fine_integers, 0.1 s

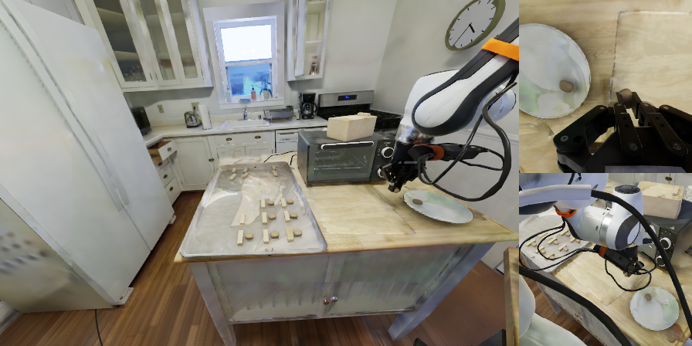R 381 -172 86, 0 1 -100, 64 76 1, 16. Camera 298 483 428, 71 -53 -47, -63 -78 -7
38108,-17155,8629,10775,29506,176,1627

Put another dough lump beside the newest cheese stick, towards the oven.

41225,-13594,8623,7904,30441,21,0
